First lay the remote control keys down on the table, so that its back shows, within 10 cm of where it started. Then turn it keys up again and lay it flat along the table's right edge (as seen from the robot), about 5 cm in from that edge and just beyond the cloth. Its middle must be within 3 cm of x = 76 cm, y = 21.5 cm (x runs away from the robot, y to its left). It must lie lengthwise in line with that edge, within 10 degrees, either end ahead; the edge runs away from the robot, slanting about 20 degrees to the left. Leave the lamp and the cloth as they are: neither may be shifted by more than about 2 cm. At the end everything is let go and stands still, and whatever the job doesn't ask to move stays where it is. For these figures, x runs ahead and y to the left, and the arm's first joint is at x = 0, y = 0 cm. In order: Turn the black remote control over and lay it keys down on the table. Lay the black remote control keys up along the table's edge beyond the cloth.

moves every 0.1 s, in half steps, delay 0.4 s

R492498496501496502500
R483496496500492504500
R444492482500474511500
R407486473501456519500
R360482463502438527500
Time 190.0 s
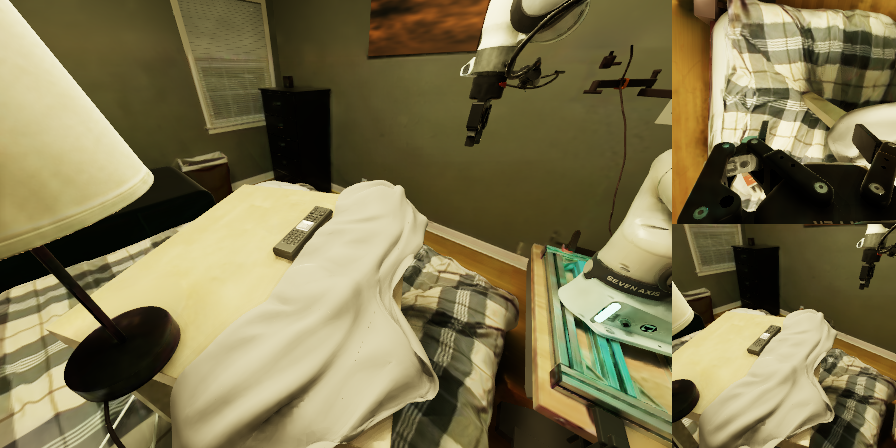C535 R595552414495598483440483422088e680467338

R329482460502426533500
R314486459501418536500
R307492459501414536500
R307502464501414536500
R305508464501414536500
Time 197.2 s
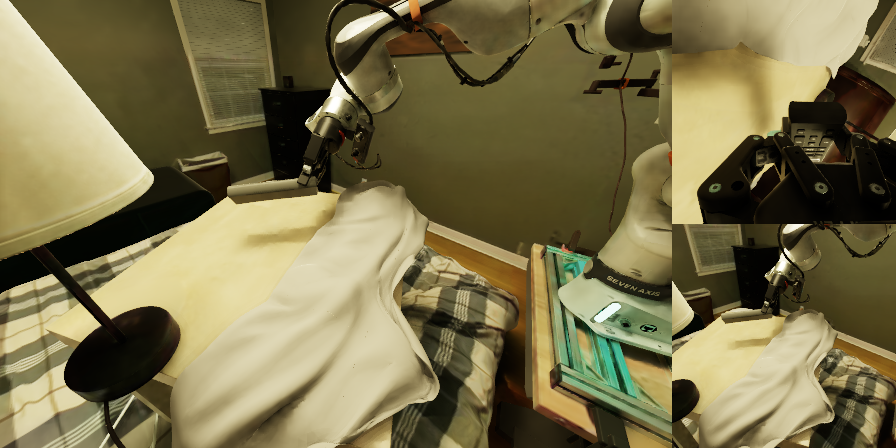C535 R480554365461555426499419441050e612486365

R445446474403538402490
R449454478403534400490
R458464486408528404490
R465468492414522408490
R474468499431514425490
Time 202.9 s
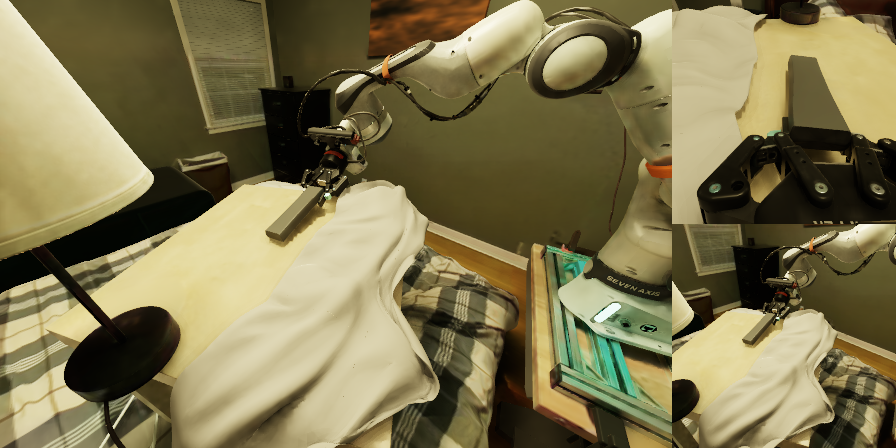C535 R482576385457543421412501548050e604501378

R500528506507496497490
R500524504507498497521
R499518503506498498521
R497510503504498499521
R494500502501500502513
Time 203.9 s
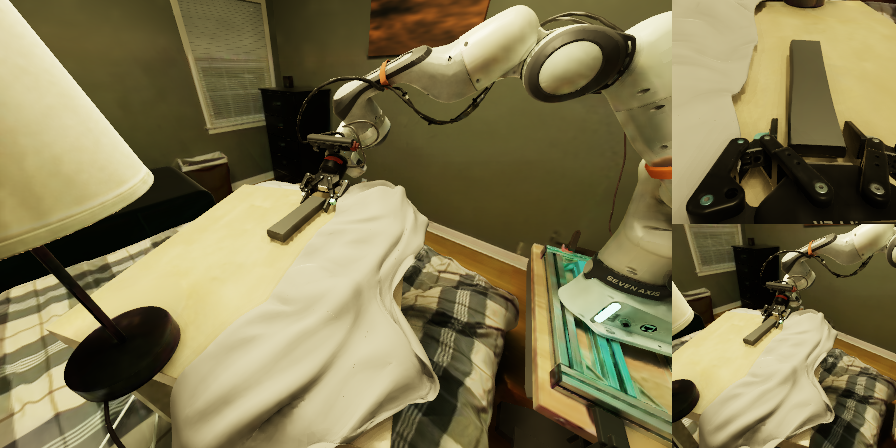C535 R482581386459548422412500547071e602502377

R500494500
R500496500
R500496500
R500496500
R500496500
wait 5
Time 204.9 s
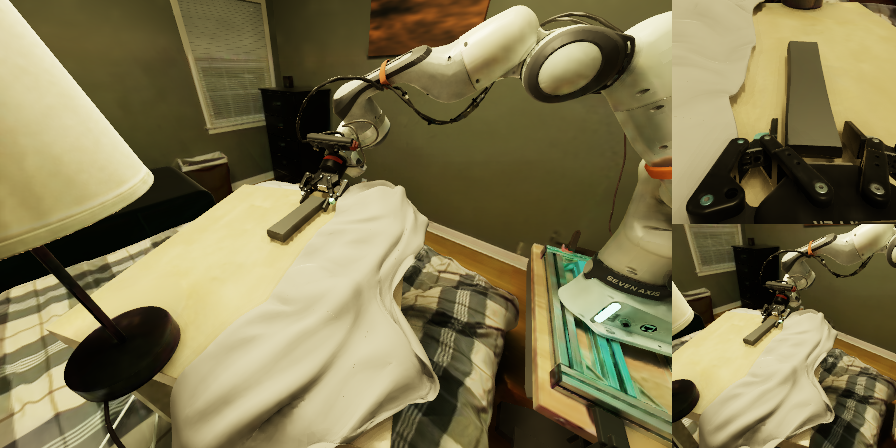C535 R482580386458547422412500547070e602502378

R503500497500498500460
R503500497500498500460
R503500497499498498460
R503500497499500498460
R503500497499500498460
R503500497499500498460
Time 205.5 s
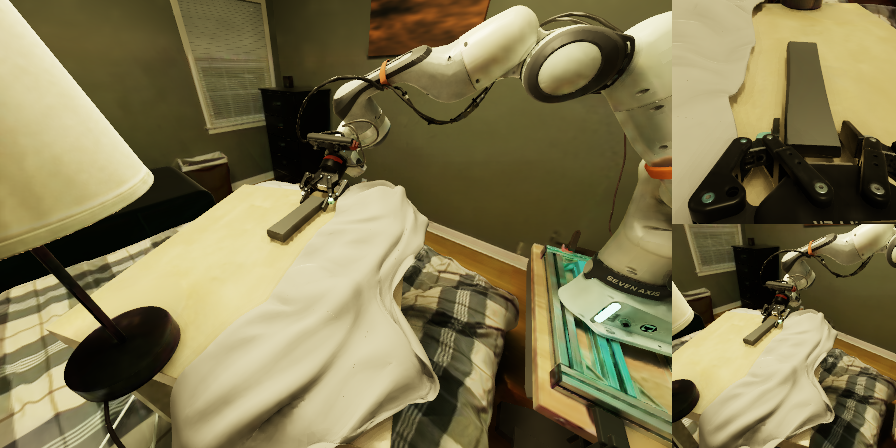C535 R482580387458547422412500547062e602502378

R503500497499500498460
hold
hold
hold
hold
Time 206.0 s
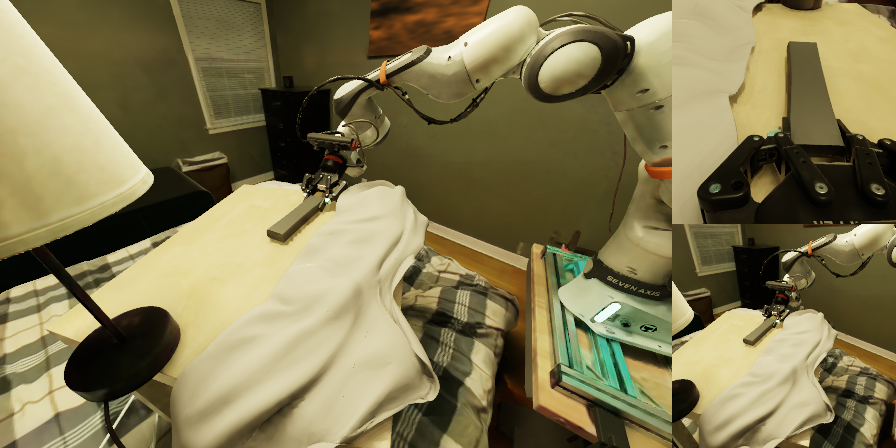C535 R482580386458547422412500547050e603501377

R501486497500500500490
R502474499501498504490
R495438504522496530490
R487404511543494557490
R479386519570492578490
R478382521588492591490
R473386525602488590490
R470392533609486585490
R461400544617482573490
R452406554622480563490
R446416561630476550490
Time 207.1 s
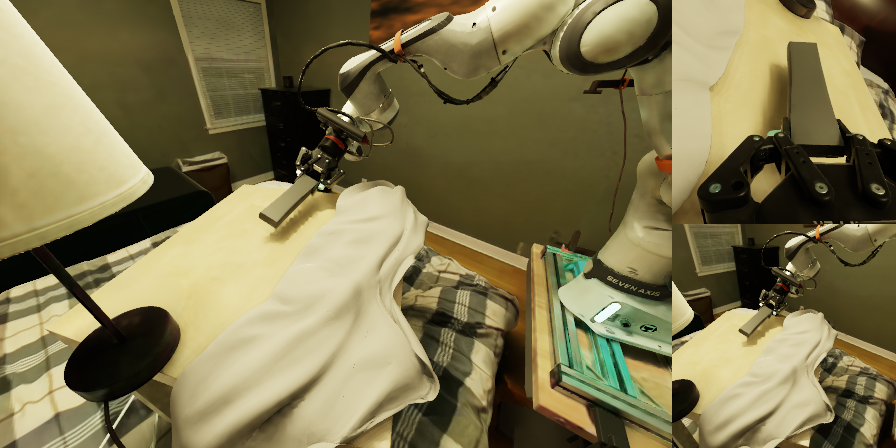C535 R476565391443552437419452534050e609491372

R441426565635474541490
R441440565640470526490
R437450564643468517490
R442466556636468504490
R444480551629468496490
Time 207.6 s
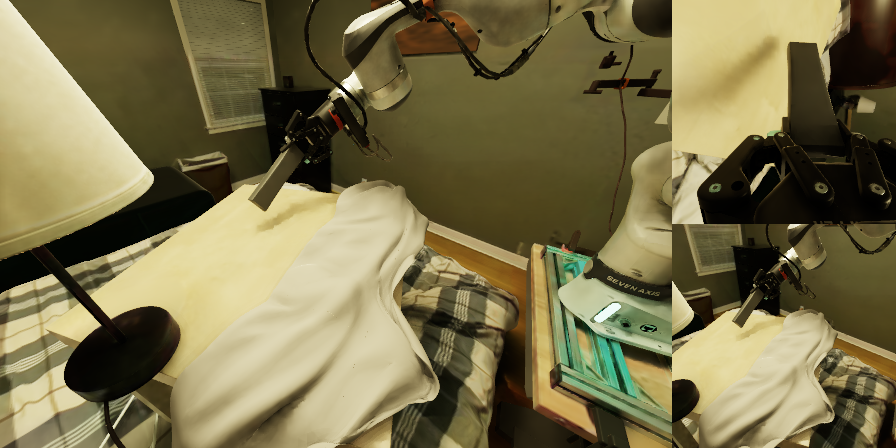C535 R467549399424558471449419472050e616482362

R453490541606474492490
R461490534588478490490
R467484527562484494490
R474478522542490497490
R477474519527494503490
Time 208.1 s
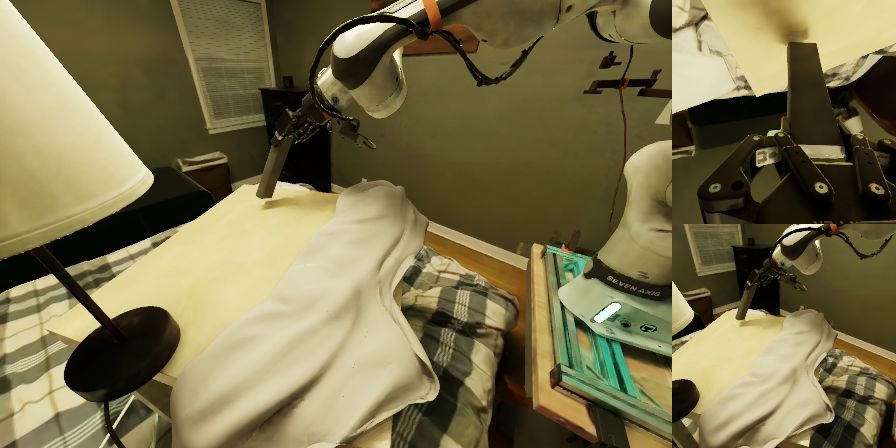C535 R461544407423564507465467412050e613483357

R478472517520496503490
R478474515517496504490
R477476513514496503490
R480482510510498505490
R483490506508500504490
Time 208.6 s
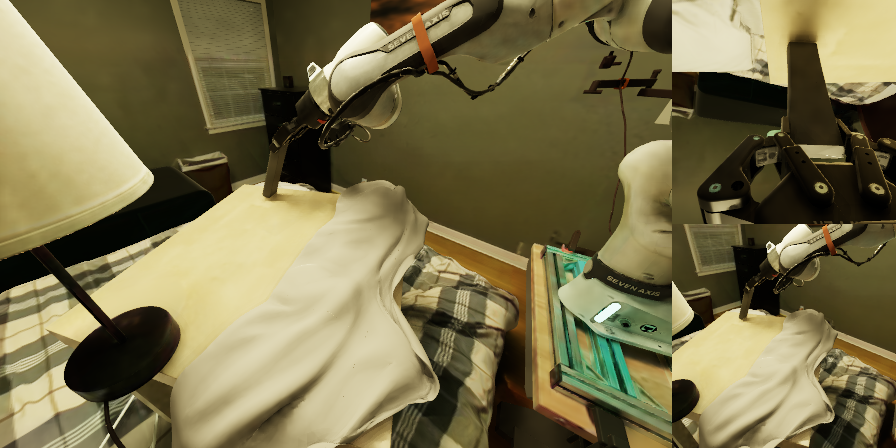C535 R459545409426564519471495404050e609485353

R491496504
R496500501
hold
hold
hold
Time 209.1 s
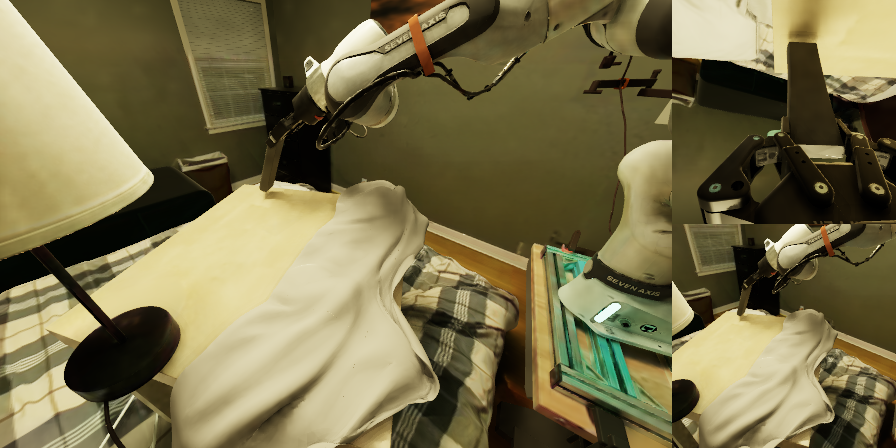C535 R457542411424562522472500404050e608486352

hold
hold
hold
hold
hold
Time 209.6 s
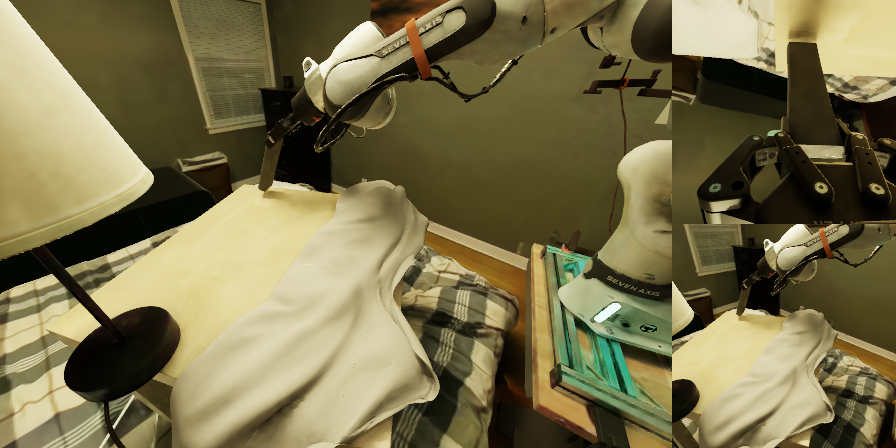C535 R456542411424561523472501404050e607487352

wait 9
R503502497
R501502497
hold
hold
hold
R503506497
R507510495
R524526491
R538540488
R562546483500498500490
R578548481499498498490
R591550481498498488490
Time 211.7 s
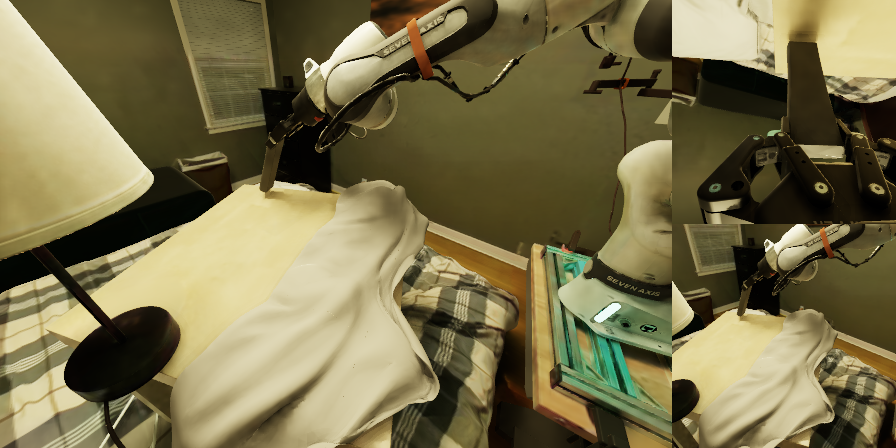C535 R457543411425562522472500404050e608486352

R597562481494498479490
R595572479493498471490
R591578481490496463490
R583584482488498457490
R575584485488500456490
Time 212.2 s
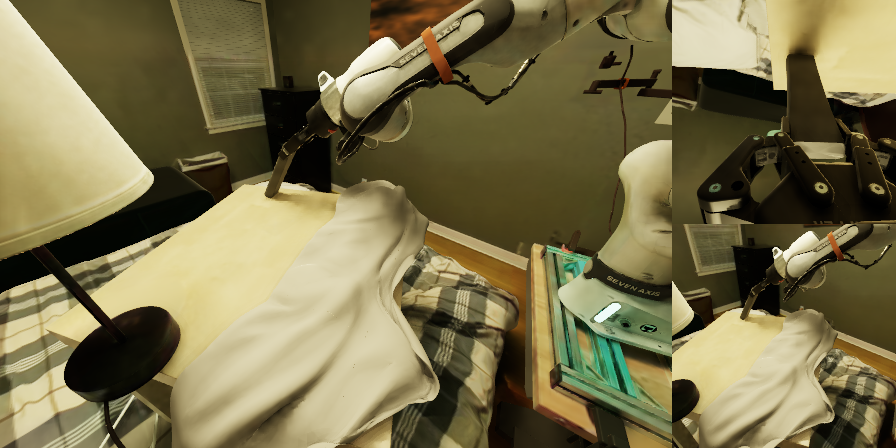C535 R466550407425563522471499404050e613482352

R564582489488502457490
R554580490489502459490
R543576495491502465490
R533574498492502469490
R520568503495502476490
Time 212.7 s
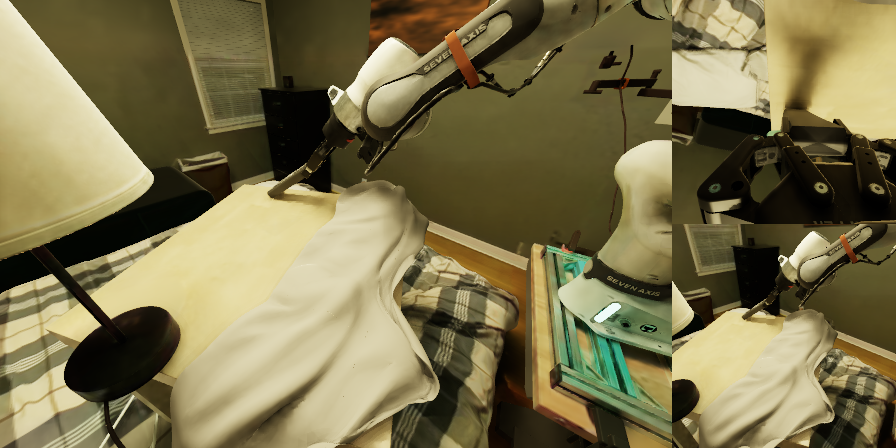C535 R481563403441579517473500404050e619478349

R511564507497502482490
R501552508500502487490
R497542510501502491490
R493530511500502494490
R493522511
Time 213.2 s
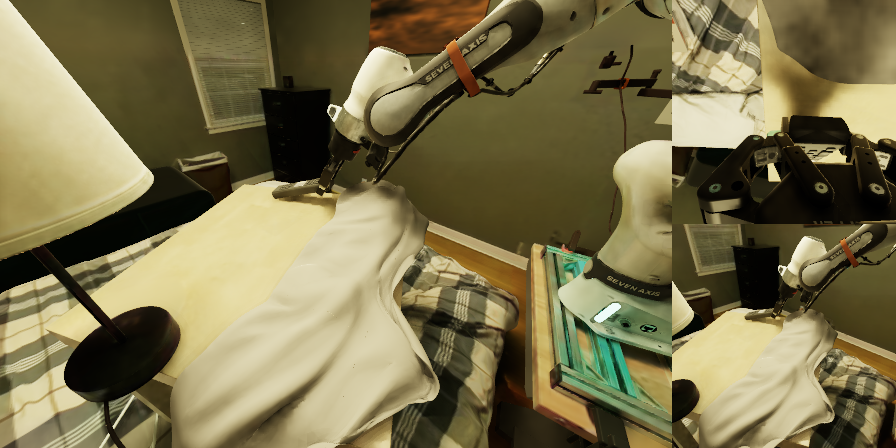C535 R489575400457589511473499404050e618478349

R492514512
R492512512
R492512512
R492512512
R490510512501502497521
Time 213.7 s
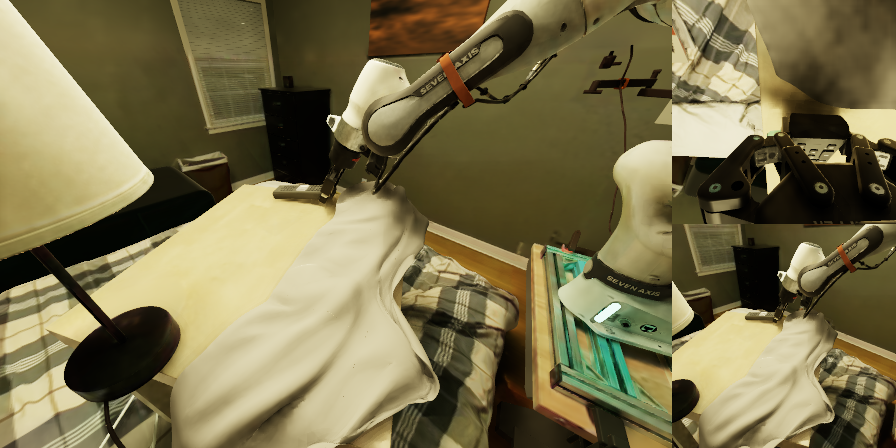C535 R490580400460591511473500404050e616479348

R489506511499502498521
R488502509500500500521
R491498504500500500513
R494496500
R497496499
hold
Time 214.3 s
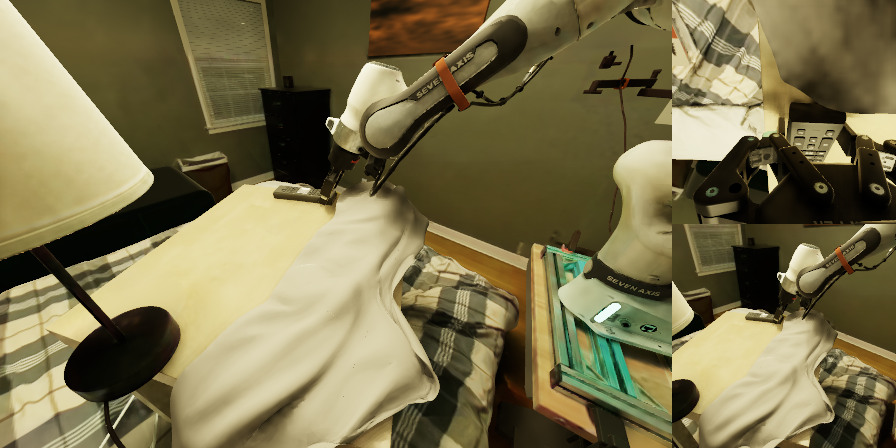C535 R490581401461592511472500404062e615480348

hold
R503500497
R503500497
R503500497
R503500497
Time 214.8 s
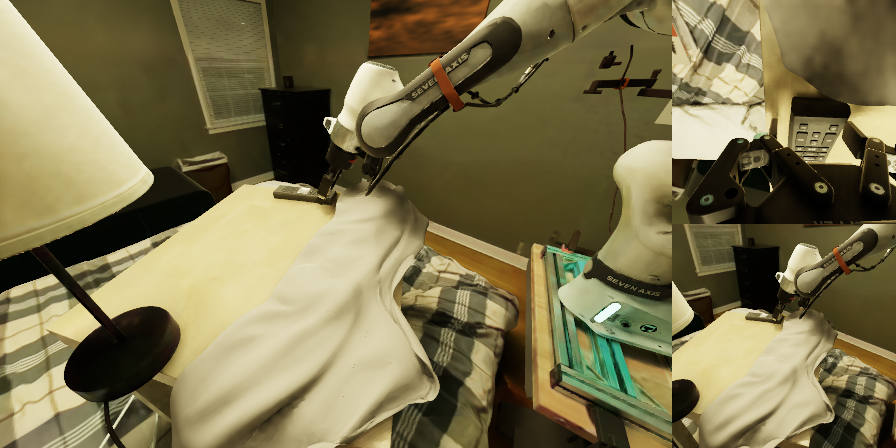C535 R489581402461592512472500404071e614481348

R503500497
R503500497
R503500497
R503500497
R503500497
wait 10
R504490500
R506484500
R516456496500500500509
R525430493500500500509
R536404489500500500515
R548390486499500498508
R553394487499502498506
R553404487
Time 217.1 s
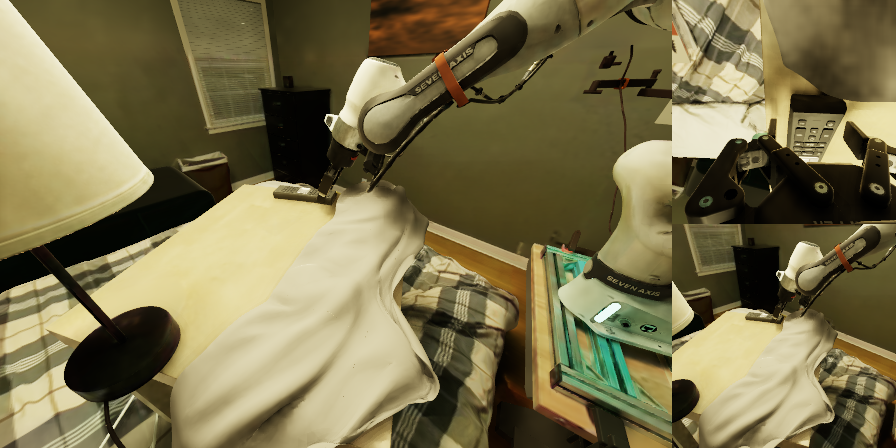C535 R490578401461591511473500404077e616479348

R545428489
R535448491501506497500
R524472495501506497500
R515486499503506497500
R507496502503506497500
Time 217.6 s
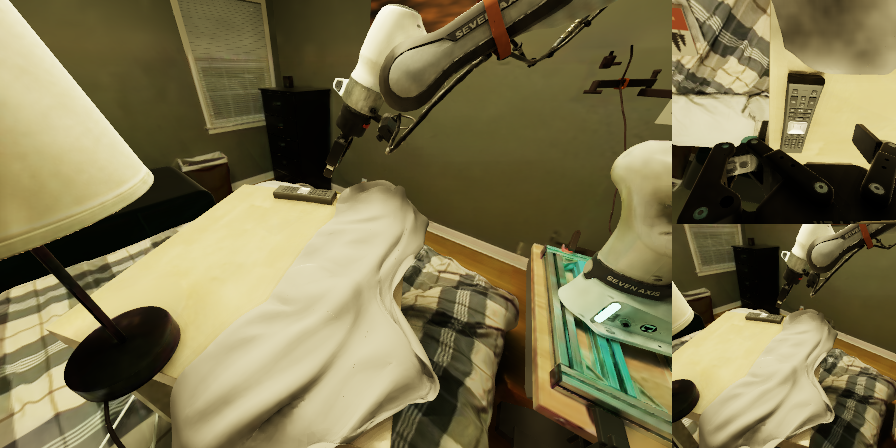C535 R496559399460591510475499403088e628472349

R502500506503506497500
R500500506503506497500
R500498506504506499500
R498498507504506499500
R498496507502506499500
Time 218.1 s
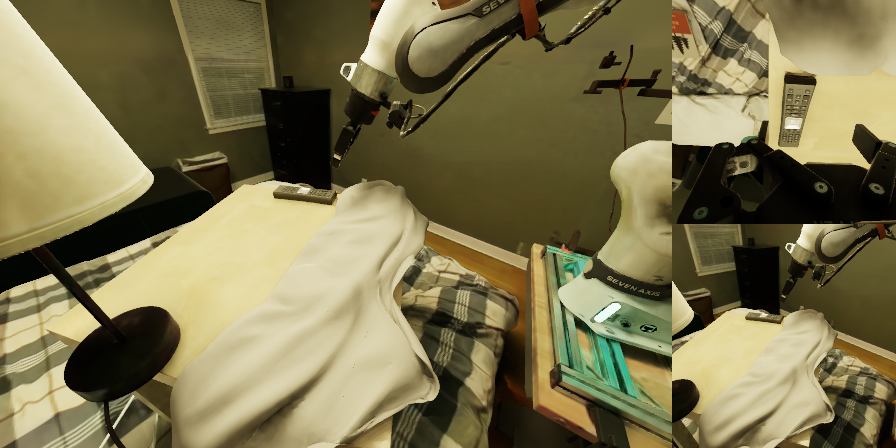C535 R500554398460591509475499403088e635470350

R498496505
R497496503
R497496503
R496496501
R496496501
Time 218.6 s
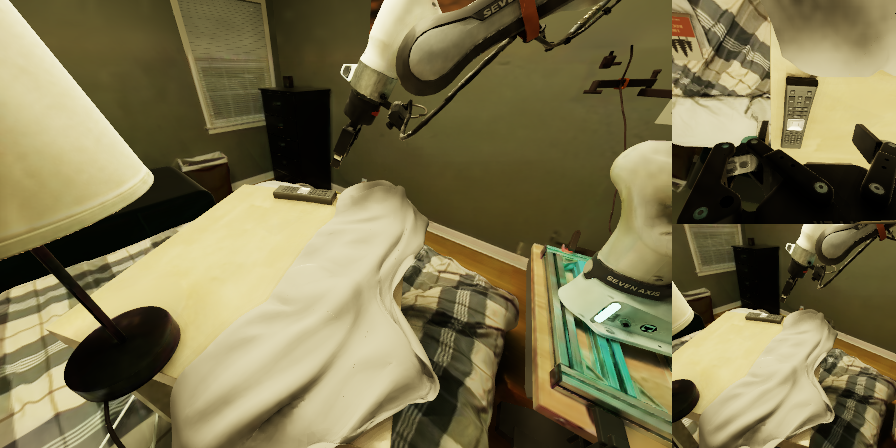C535 R500554398461591511473500404088e635470350

hold
hold
hold
hold
hold
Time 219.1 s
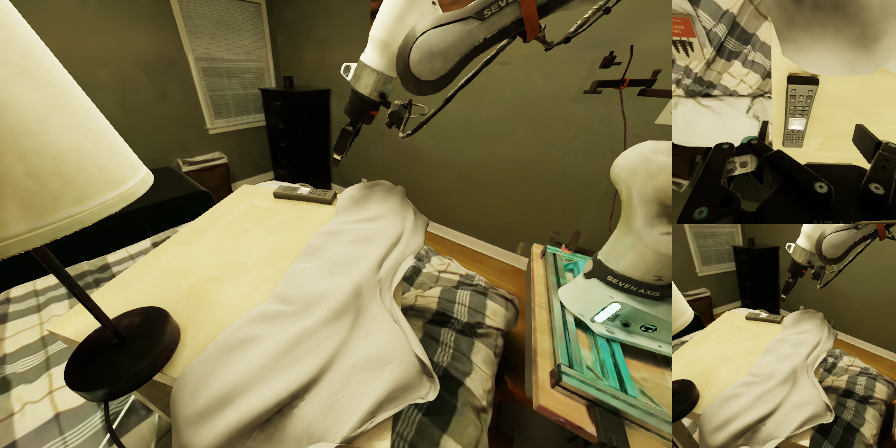C535 R500553398461591511472500404088e635470350

hold
hold
hold
hold
hold
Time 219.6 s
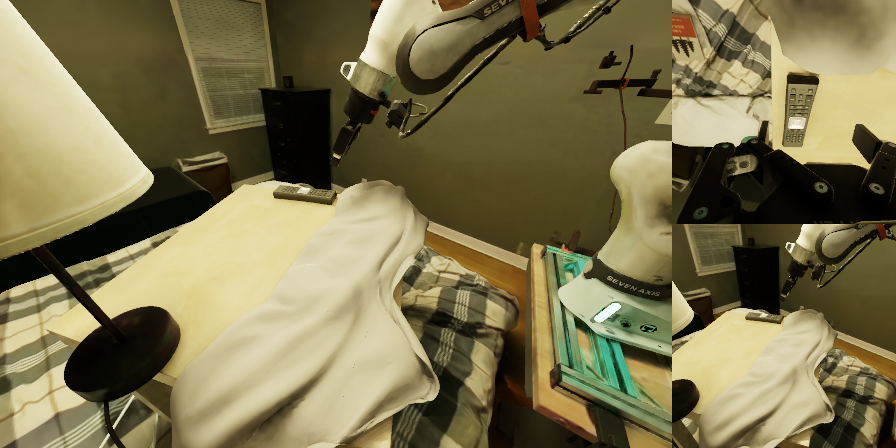C535 R500553398461591511472500404088e635470350

hold
hold
hold
hold
hold
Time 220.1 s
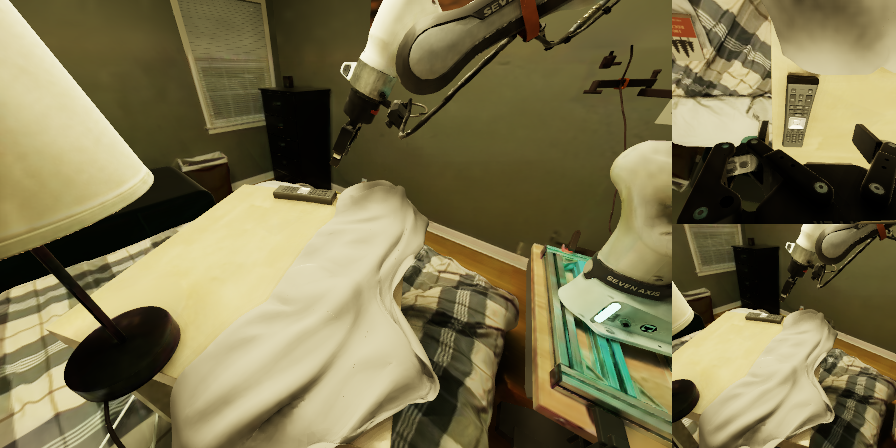C535 R500553398461591511472500404088e635470350

done
